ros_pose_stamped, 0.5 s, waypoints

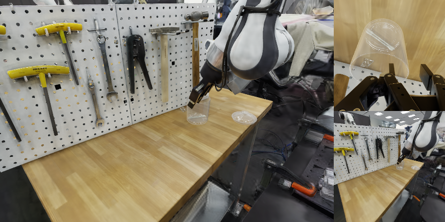R 497 67 99, 44 7 -90, -20 98 -2, 42. Camera 116 529 395, 66 -57 -49, -66 -75 -3
pose: {position: {x: 0.4974, y: 0.0673, z: 0.0993}, orientation: {x: -0.102, y: 0.968, z: 0.013, w: 0.227}}
gripper: {position: 0.0421}

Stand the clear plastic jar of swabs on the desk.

pose: {position: {x: 0.5048, y: 0.0693, z: 0.0831}, orientation: {x: -0.103, y: 0.967, z: 0.013, w: 0.233}}
gripper: {position: 0.0258}
